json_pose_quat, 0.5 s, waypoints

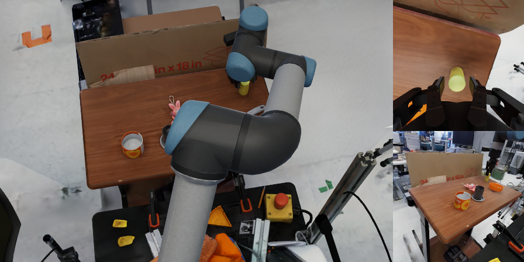R 742 -183 64, 0 0 -100, 28 -96 0, 44. Camera -124 81 1364, 48 -6 -88, -13 -99 0
{"arm": {"position": [0.742, -0.183, 0.064], "rotation": [0.002, 0.990, 0.141, 0.000], "gripper": 0.044}}

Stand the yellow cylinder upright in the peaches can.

{"arm": {"position": [0.742, -0.184, 0.064], "rotation": [-0.001, 0.990, 0.141, 0.000], "gripper": 0.024}}
